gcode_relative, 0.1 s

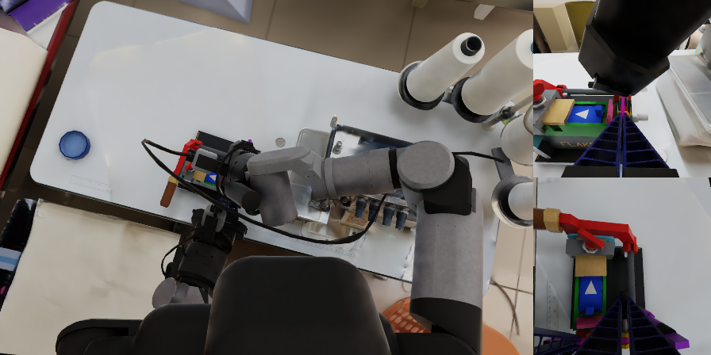R 373 95 124, 35 44 -83, 92 -31 22, 9. L 306 75 115, 90 -31 -31, -32 -95 0, 5. Camera 145 -1 1159, 18 0 -98, 0 -100 0

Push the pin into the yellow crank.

T1 G91 G1 X-0.6 Y-0.8 Z0.2 A0.0 B0.0 C0.0 S0.0
T2 G91 G1 X0.0 Y0.0 Z0.0 A0.0 B0.0 C0.0 S0.0
